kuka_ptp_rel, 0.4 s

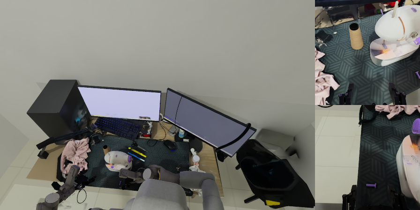R joints 54 10 -96 -92 48 31 6, 254 243 49, -2 76 -64, 100 3 0, 63. L joints 58 24 -57 -119 -26 21 -56, 257 445 125, 75 -31 -59, -37 -93 1, 70. Camera -45 16 1168, 68 3 -73, 8 -100 3

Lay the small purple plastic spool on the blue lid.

R: PTP_REL {A1 -0.38, A2 -1.24, A3 -0.39, A4 1.94, A5 -0.36, A6 -0.69, A7 0.26}
R: GRIP(37.0)
